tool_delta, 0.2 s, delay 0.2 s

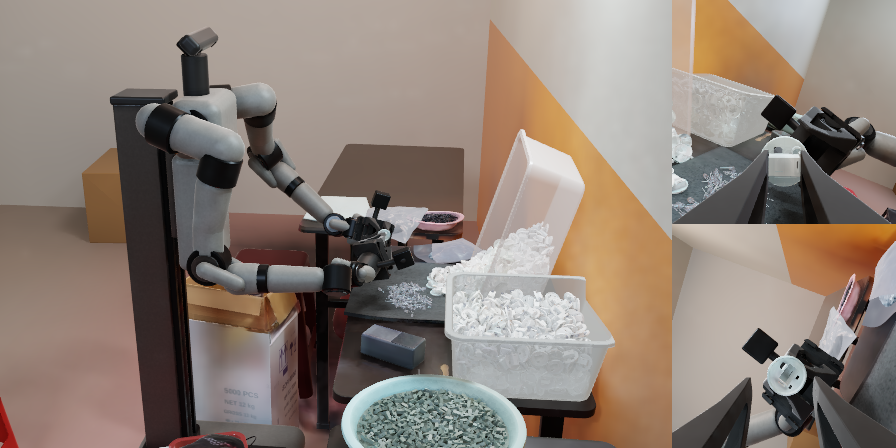R 118 701 1788, 40 -21 89, 36 93 5, 38. L 118 700 1855, 22 -33 -92, -95 -30 -12, 20. Camera 830, 0 34 94, 100 0 0

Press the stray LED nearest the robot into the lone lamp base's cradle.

R496510494480491478484 L502499500500500501496
